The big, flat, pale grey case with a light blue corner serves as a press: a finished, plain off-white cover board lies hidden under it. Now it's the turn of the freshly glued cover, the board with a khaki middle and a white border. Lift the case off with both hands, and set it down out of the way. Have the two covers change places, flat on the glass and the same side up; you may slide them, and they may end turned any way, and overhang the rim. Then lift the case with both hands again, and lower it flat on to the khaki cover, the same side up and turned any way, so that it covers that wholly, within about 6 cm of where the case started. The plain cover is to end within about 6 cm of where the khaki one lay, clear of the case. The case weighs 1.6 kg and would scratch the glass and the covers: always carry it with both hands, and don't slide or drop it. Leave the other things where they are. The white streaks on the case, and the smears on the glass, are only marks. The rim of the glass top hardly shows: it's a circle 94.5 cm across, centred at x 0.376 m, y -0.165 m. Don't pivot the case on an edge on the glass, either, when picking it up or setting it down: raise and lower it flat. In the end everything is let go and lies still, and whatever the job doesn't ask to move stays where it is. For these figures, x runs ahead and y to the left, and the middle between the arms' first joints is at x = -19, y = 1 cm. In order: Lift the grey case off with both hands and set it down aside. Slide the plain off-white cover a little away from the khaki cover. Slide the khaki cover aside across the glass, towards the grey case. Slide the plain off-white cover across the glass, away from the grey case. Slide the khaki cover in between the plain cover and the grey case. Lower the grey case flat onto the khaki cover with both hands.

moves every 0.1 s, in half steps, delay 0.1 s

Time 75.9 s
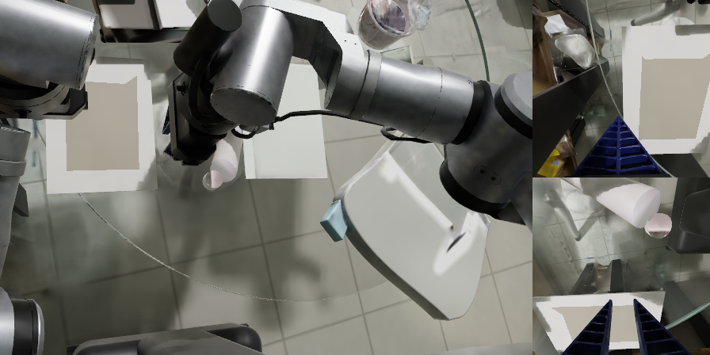C566 R524672302492600498511499401029e592579283 L480669306498599513599500512000e474610237

R496498502
hold
R496498502
R496498502
R496498502
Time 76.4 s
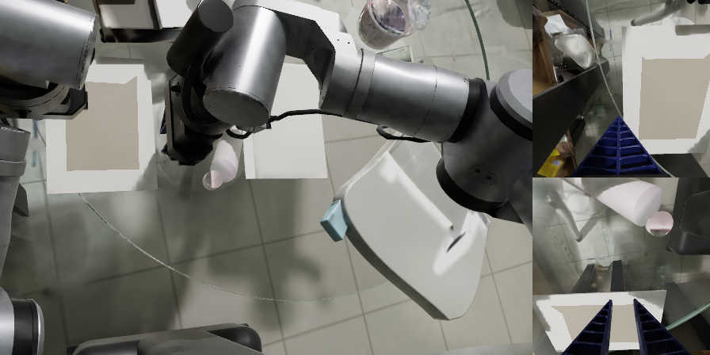C566 R523672302494600499512500401029e590578283 L480669306498599513599500512000e474610237

hold
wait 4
R498508504 L500512498
R497516508 L500524498
R497522510 L500534496
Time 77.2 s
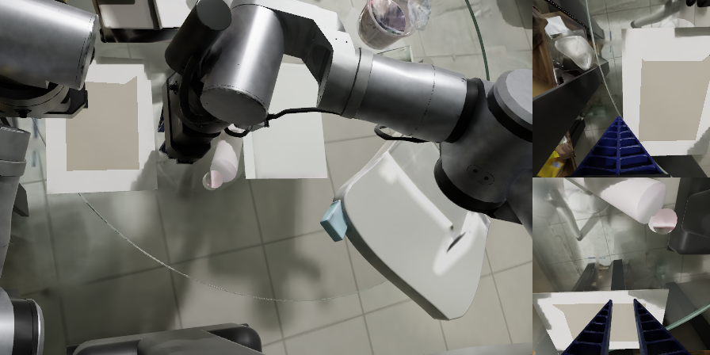C566 R522672303493600499512500401029e589579283 L479669307498599514599500512000e473610237

R499522508 L502534494e482496495
R500518506 L502528494e476494496
R502516506 L497522492
R502512502 L502516494
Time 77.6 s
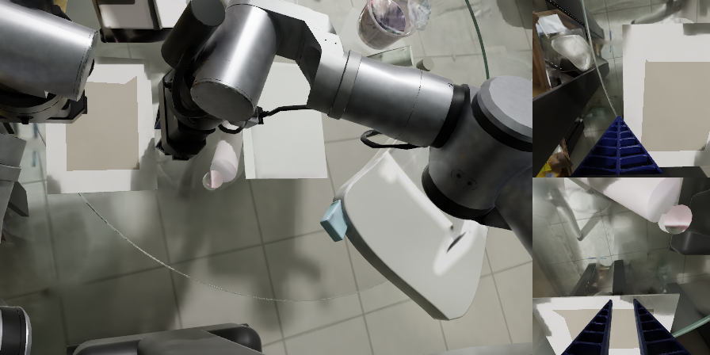C566 R521676305493600500512500401029e586580281 L480675307498599514599500512000e471610236

R502510502 L500516494
R500510500 L500516496
R500510500 L502516494e488496497
R500510500 L502514494e486494499
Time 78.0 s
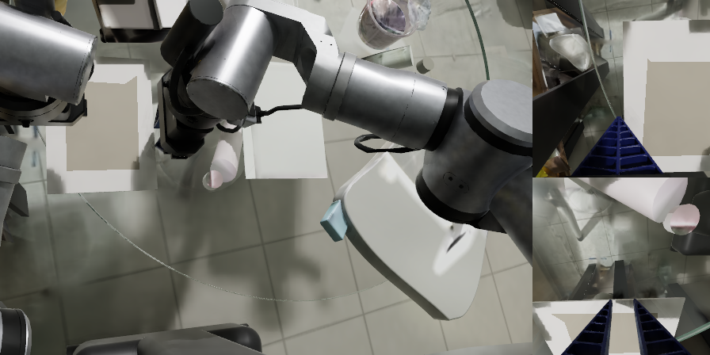C566 R521677306493600500512500401029e584581281 L480677306499599514599500512000e471610236

R502510498 L498512496
R502508498 L500510498
R502508498 L500508498
R502506498 L502504498
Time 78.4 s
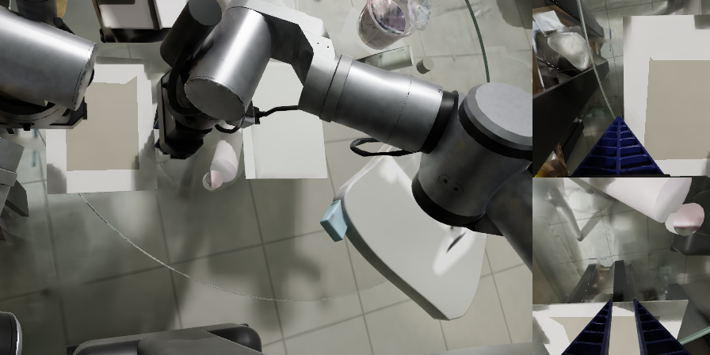C566 R521678306493600499512500401029e584581280 L480679306498599514599500512000e470609236

R502504496e502492504 L502504498
R502504498e502492504 L502504498
R504504500 L502504496
R504504498 L502504496
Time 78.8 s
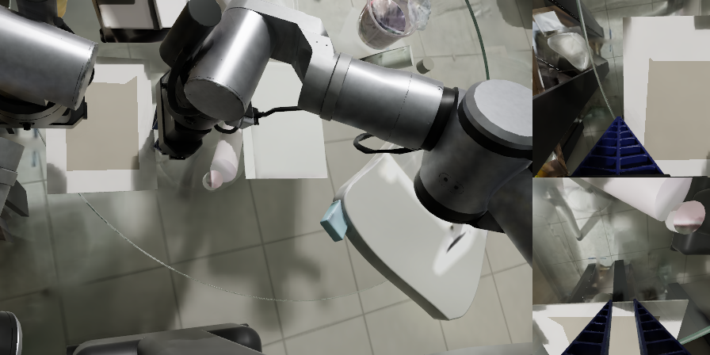C566 R521679306493600499512500401028e583580280 L480679306498599514599500512000e470609236

R504502498 L502504498
R504502498 L500504498
R504502498 L500504496
R504502498 L502504496
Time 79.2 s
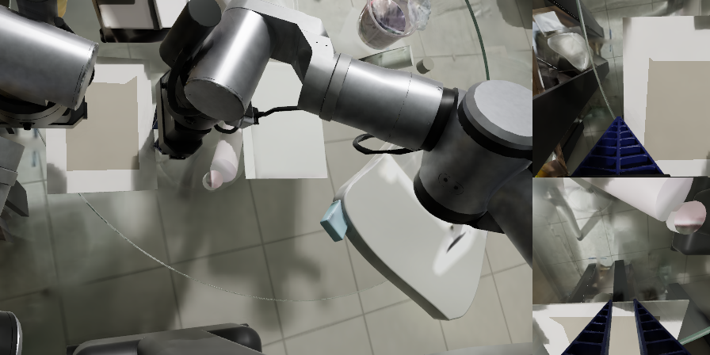C566 R521679306493600499512500401028e583580280 L480679306498599514599500512000e470609236

R502502498 L502504498
R502502498 L502504498
R504502498 L500504496
R504502498 L500504496
R502500498 L502502496
R502498498 L502498496
R498498498 L506498498
R494498498 L510498499
R490498497 L510500501
R488496495 L510498503
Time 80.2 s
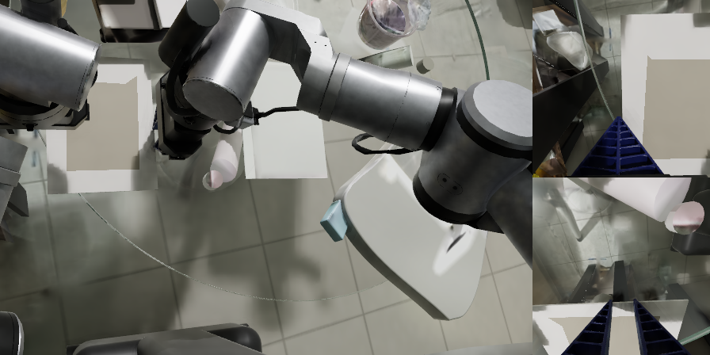C566 R521679306494600499512500401028e583580280 L480679306498599513599500512000e470609236

R488496495 L510498501e492494503
R490496495 L508500501e490496501
R490496495 L508500501
R490498495 L508500501
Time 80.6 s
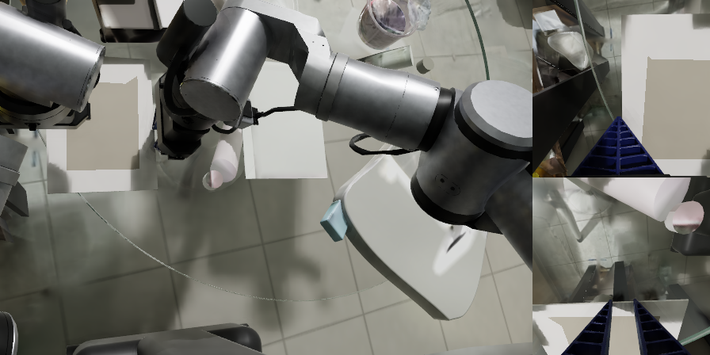C566 R521679306494600499511500401028e582580280 L480678306497599513599501512000e469609236

R490496495 L508500501
R490496495 L508500501
R490496495 L508500501
R490496495 L508500501
R490496495 L506500500
R490496495 L506500500
R490496495 L506500500
R490496495 L506500500
R490496495 L506500500
R490496495 L506500500
R490496495 L506500500
R493496491 L510500497
R495496490 L513500493
R504496478 L519500481
R510496467 L526502470
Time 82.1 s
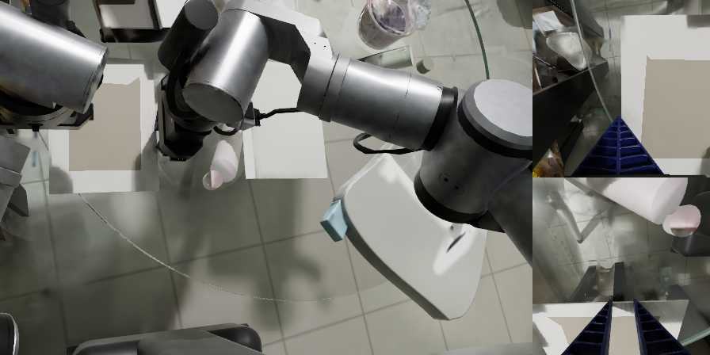C566 R522679305494600500511500401028e584580281 L483678305498599514599500512000e469609236

R527498460 L521502457
R533498452 L528502450e490508465
R536498446500500502500 L532502446e488506463
R534498444 L530502446
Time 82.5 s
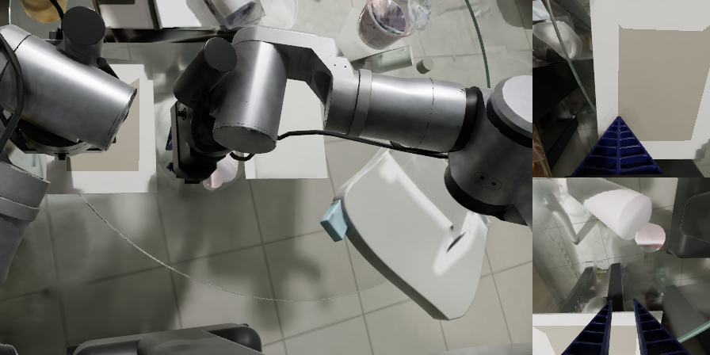C566 R528679297494600500510501401028e594580283 L490678298499599514599499512000e470611230

R534498444 L530502448
R536496444 L532502448
R538498446 L532502446500502502500
R538498446 L532502446e492502469
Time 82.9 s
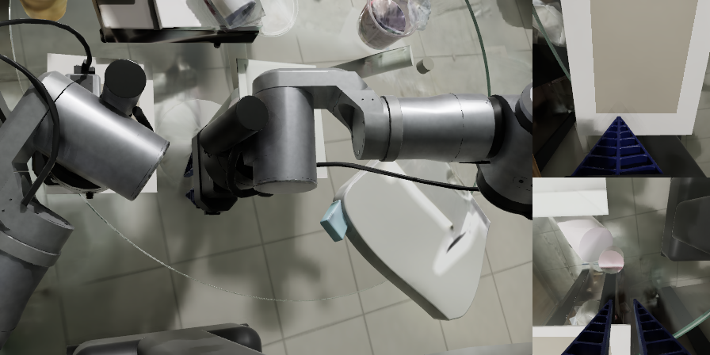C566 R535678287493600500510501401028e604580284 L498678288499599514599499511000e471613223

R540498447 L532502448e490500475
R540498447 L530502448
R540498445 L529502450
R540498445498500500500 L531502450
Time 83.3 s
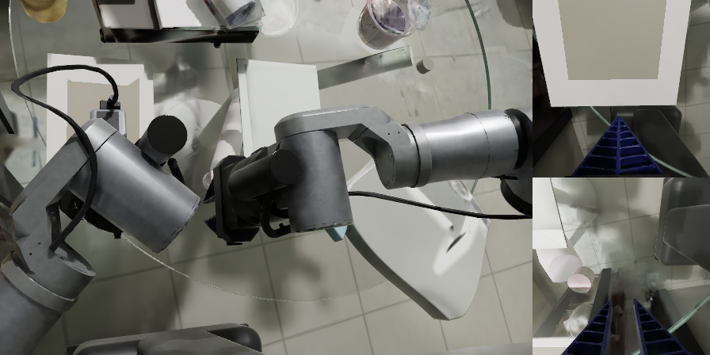C566 R543678277493600500510501401028e613581283 L506678277499599514599499510000e471614217

R540498445 L532500448
R540498447 L532500448e499500480
R538498448 L531500452e497498484
R533498454 L523502459
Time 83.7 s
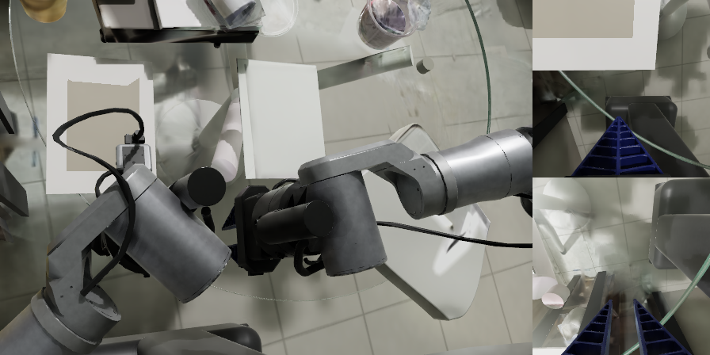C566 R550678268493600500510501400028e619582282 L514678268500599514599499511000e473615213

R525498464 L516502469500502502500
R520500471 L512500473
R518500475 L507500478
R517498479498502500500 L507502480
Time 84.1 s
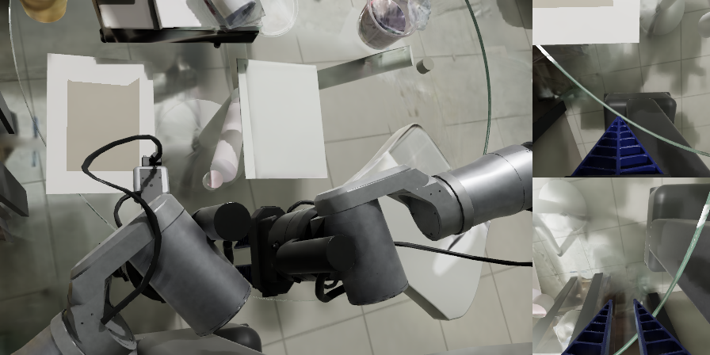C566 R556679260493600500510501401028e624583279 L519678261499599514600499509000e474615210

R513498483 L503502484
R511498487 L501500486e492498503
R509498489 L499500490e489496507
R507498492 L494500498
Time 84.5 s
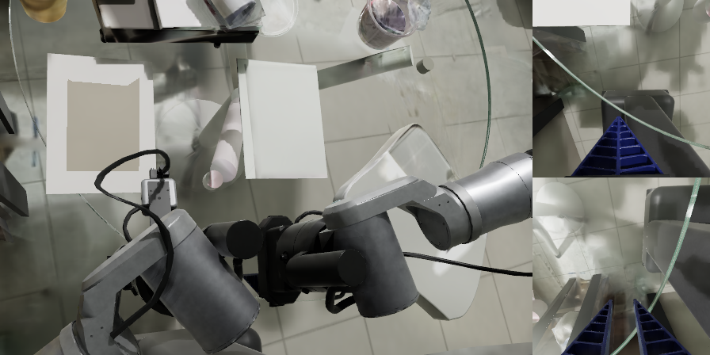C566 R558678257493600499509500400028e626584278 L522678258500599513600499510000e474615209

R507500492 L494500498
R507500490 L496500496
R509498489 L498500494
R507498492 L496502494
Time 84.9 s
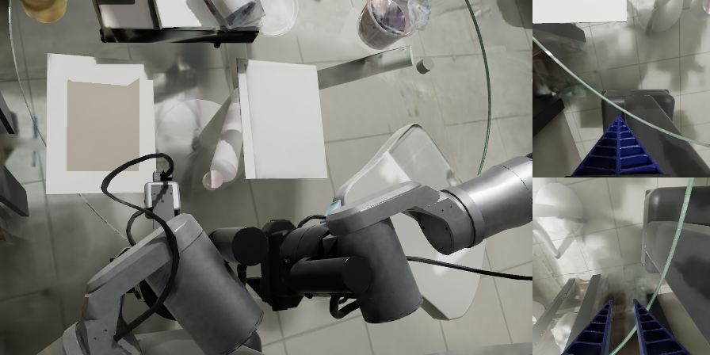C566 R560678256493600499509500400028e627584278 L523678257499599514600499509000e474615209

R504498496 L492502497
L492502499
L492500499
L492500499
L492500501e492498505
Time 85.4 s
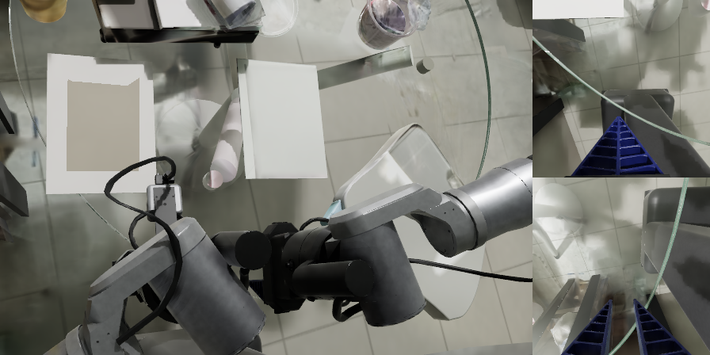C566 R560678255493600499509500400028e627584277 L523678256499599514600499509000e474615209

L492502499e491498507
L496500502
hold
hold
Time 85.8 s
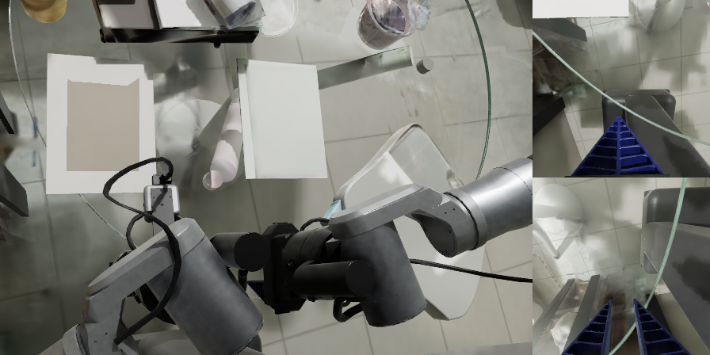C566 R560678255493600499509500400028e627584278 L522678256499599514600500510000e473615209

hold
R493492510 L493490510500500500514
R487484517 L489482517500500498507
R471482542 L475480540502500496515
R460484555 L464484554500500496510
R458486561 L462486558502498496507
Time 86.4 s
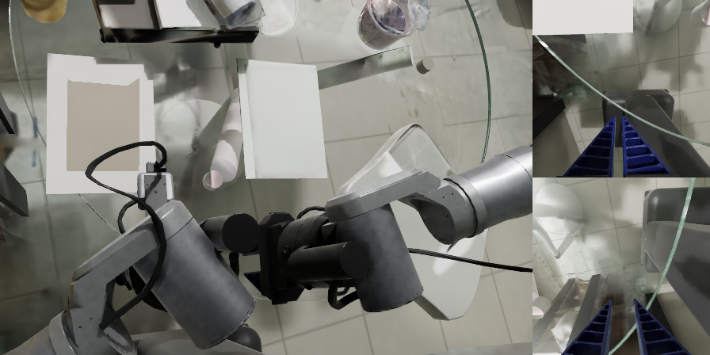C566 R557676259494600498509499400028e625582280 L519675261501599513600498509014e471614212

R458492559502500500506 L462490558502498496517e461482537
R456494561502500500506 L460494557500498496516e457478543
R453494565 L455492565502498496510
R471496542 L473496540
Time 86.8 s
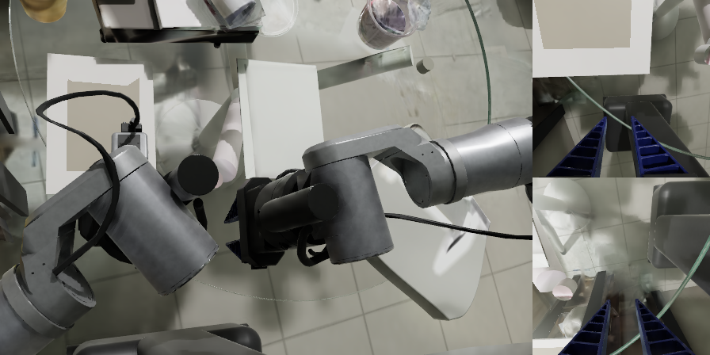C566 R549674271494600499510499400033e618579283 L512673272505599514599494509033e464611219

R469498542 L471498540500498498510
R461498549 L465498548500500496509e470476534
R451496567 L450496563502498498506e463470540
R471498542 L467498540
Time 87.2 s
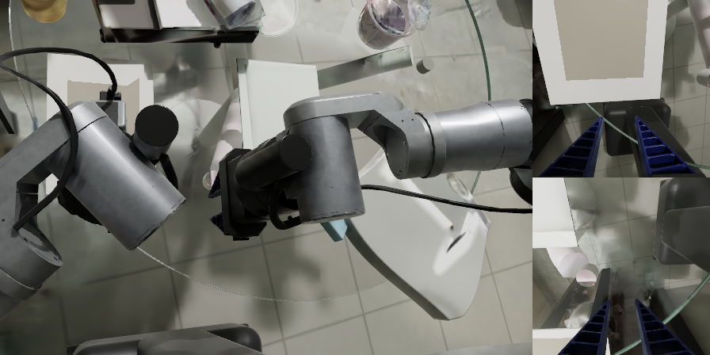C566 R542673280494600499510499400033e612578285 L506673281507599514599491509043e460608224

R469500540 L469500540
R459502547 L461504549
R450500563 L448502563
R469502542 L467502538
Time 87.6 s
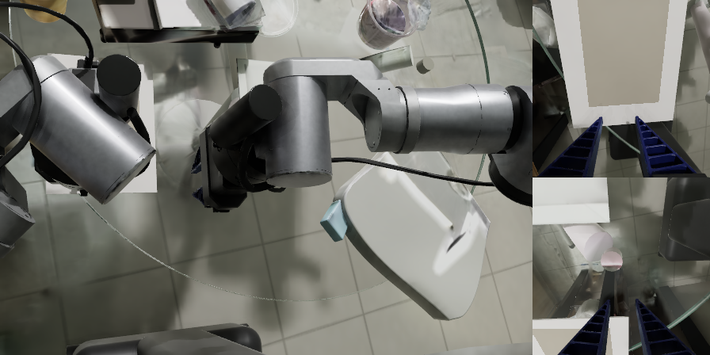C566 R535674289494600499510499401033e604577286 L499673290508599514599491508043e457604230

R471502538 L470502534e486482523
R469502538 L469502538e486480527
R467500542 L463502542
R476502532 L474502530
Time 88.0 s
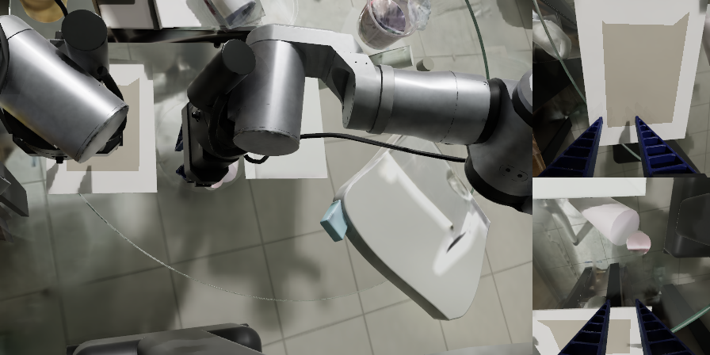C566 R529674296493600499510500401033e598578285 L493673297507599514599491509043e455601234

R478500527 L476502524
R485500519 L485500519
R487500515 L487500515
R487500511 L487500515
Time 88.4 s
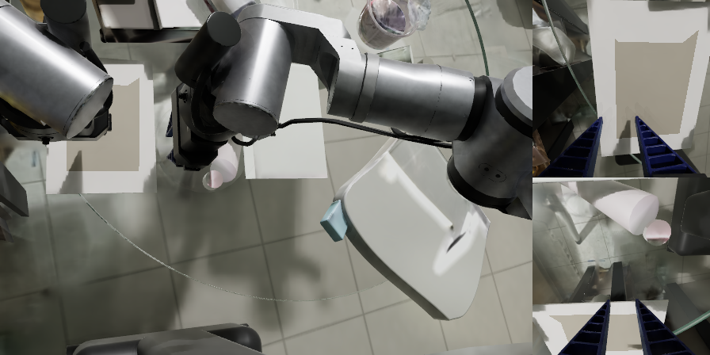C566 R526674302494600499509500400033e592578284 L489674302507599514599491509043e455600237

R487498511 L487500513
R489500511 L489500511
R489500511 L489500511
R489500509 L489498511
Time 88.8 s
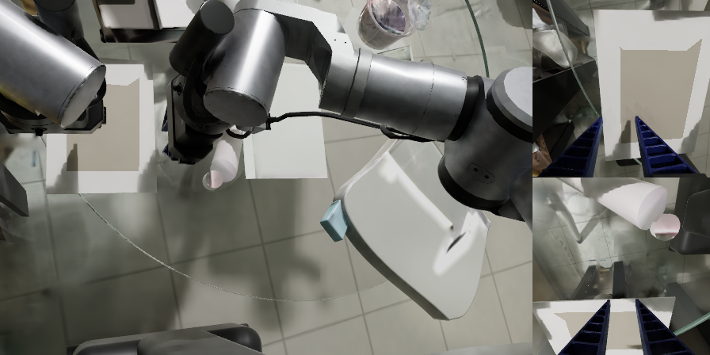C566 R524674304494600499509500400033e589578283 L488674304507599514599491509043e455600238

R489500509 L489498511
R494500506 L493500510
R496498504 L496500506
hold
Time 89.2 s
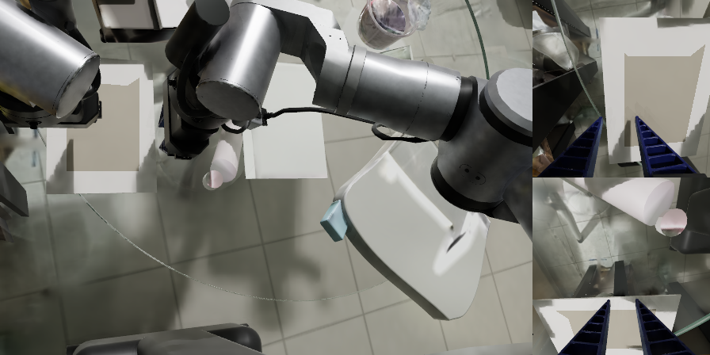C566 R523675305494600499509500400033e587578283 L486674306507599514599492509043e455599239

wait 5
R498512500 L500510500
R498522500 L502522500
R500524496 L502524496
R504520498 L502520494
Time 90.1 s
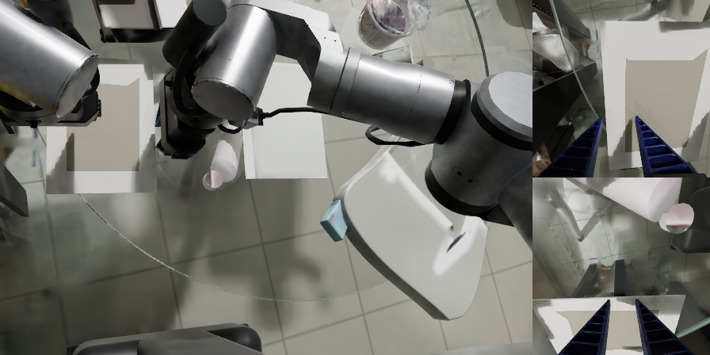C566 R522676306493600499509500400033e585579282 L486676307507599515599491509043e456599240

R502514498 L502514494
R502510498 L504510494
R496506496 L506506496
R494504496 L508506497
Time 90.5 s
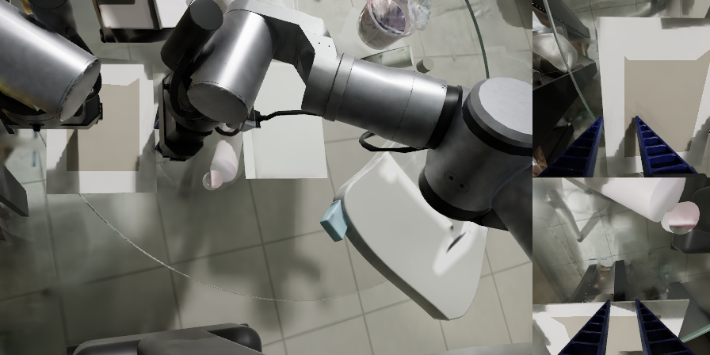C566 R521678306493600499509500400033e584580281 L487678306507599515599491509043e457600240

R494502496 L508504497
R492500497 L512502499
R492500497 L512500499
R492498495 L512500497
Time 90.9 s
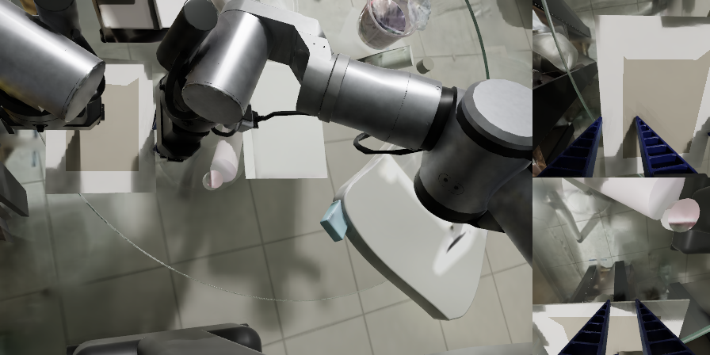C566 R521679305494600499509500400033e583580280 L487678306506599515599492510045e457600240

R494498494 L512498495
R497496492 L515496493
R503496486 L521498487
R505498482 L523500484
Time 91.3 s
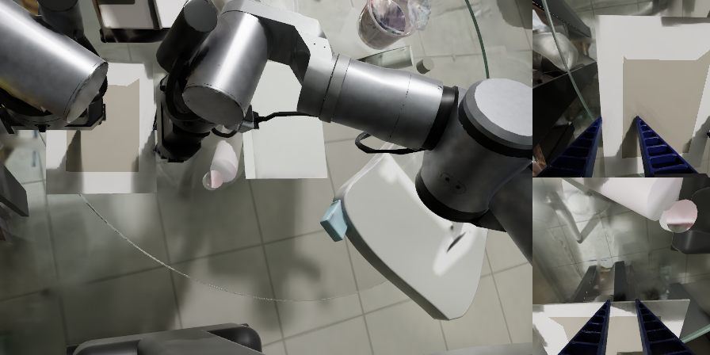C566 R521678305494600500509500400033e584580281 L487677306506599515599493510045e457600240

R505500480 L523502482
R503500482e513490509 L521502483
R499500488e506490506 L517502489
R498498494 L517500491
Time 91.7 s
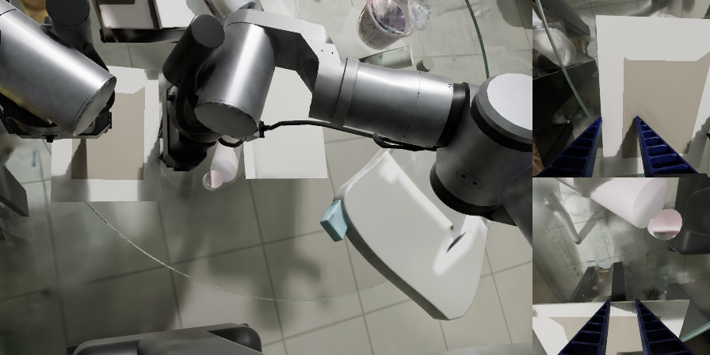C566 R523679302494600499509500400033e587579282 L489678303506599514599493510045e457601238

R499498490 L517500489
R501498488 L519500487
R501498486 L517502487
R499500490 L515502491
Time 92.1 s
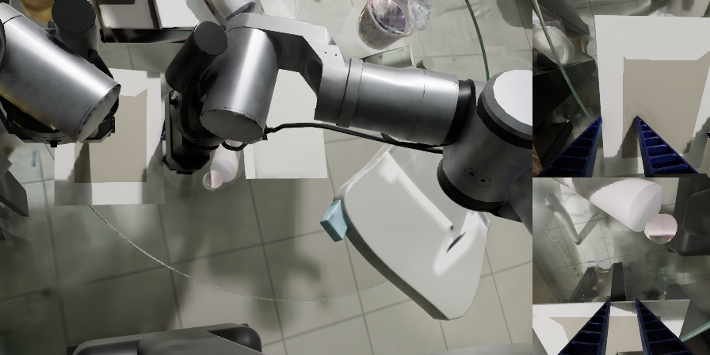C566 R524678301494600500509500400033e588578283 L490677302506599515599493510045e457602237

R494500494 L513500493
R494500496 L512500497
R494500496 L512500497
R494500496 L512500497
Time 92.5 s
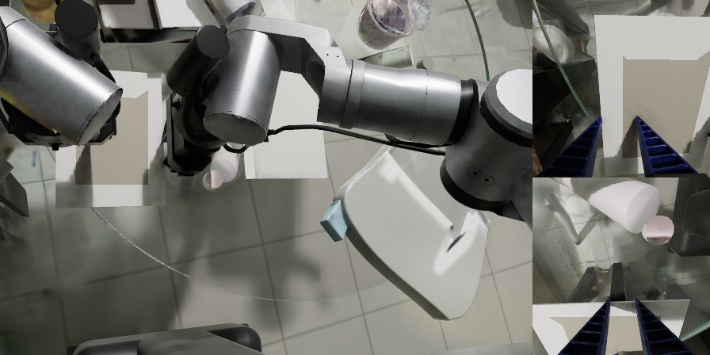C566 R525678300494600500509500400033e589578283 L491678301506599514599493510045e457602237

R494500496 L512502497
R494500498 L510500497
R494498498 L508500499
R494498498 L508500499
R492498497 L508500499
R492498497 L508500499
R494498498 L508500501
R494498498 L508500501
R492498497 L508500499
R492498497 L508500499
R494498498 L508500499
R494498498 L508500501
R496498494 L512500497
R499498490 L515500491
R509500479 L526500478
R518500467 L532500468
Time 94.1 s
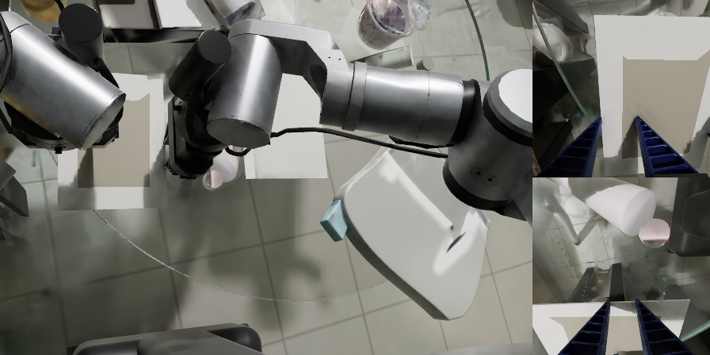C566 R526678299494600500509500400033e591578284 L492678300506599515599493510046e457602236

R527498456 L541500457
R529498450 L545500451
R534498448 L548500447
R534498448 L548500447
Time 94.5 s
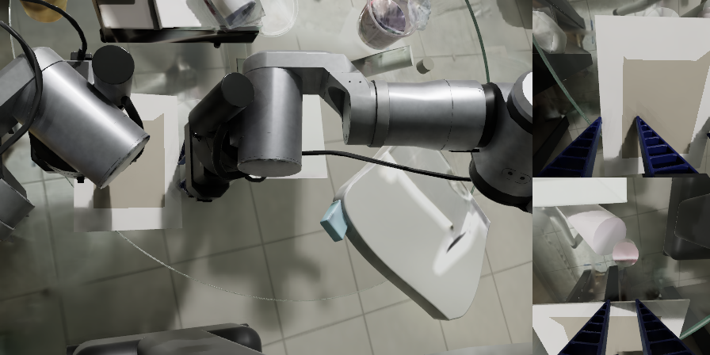C566 R532678292494600500509500400033e598578285 L498678293506599515599493510046e458604232

R532498448 L548500449
R534498448 L548500447
R534498448 L548500447
R534498448 L550498447
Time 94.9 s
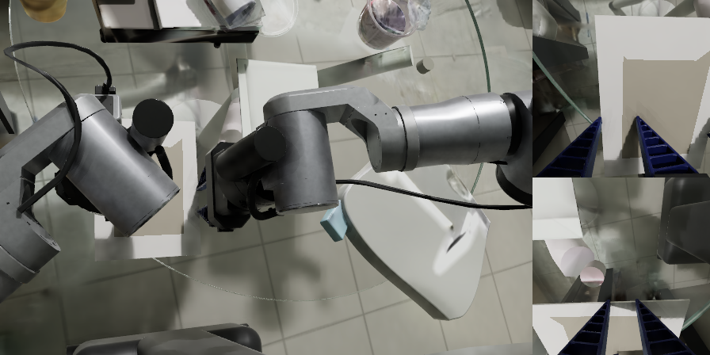C566 R539678282494600500509500400033e607578285 L506678283506599515599493510046e460607227

R534498448 L550498447
R534498448 L550498449
R534498448 L548500447e509506487
R534498448 L548500447e507506488
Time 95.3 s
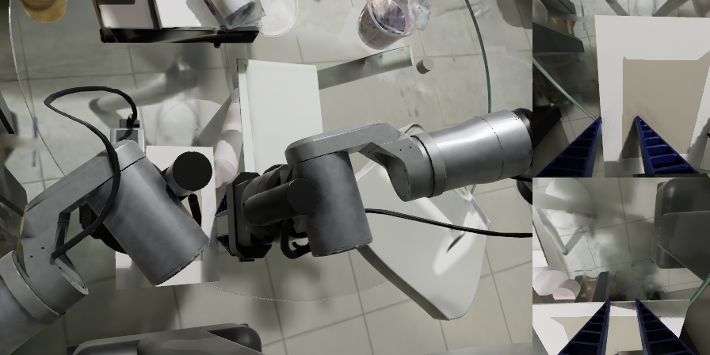C566 R548679271494600500509500400033e615579284 L515678272506599515599493510046e463610222

R531498452 L545498451
R527498458 L541498457
R520498467 L534498466
R514498475 L528498474
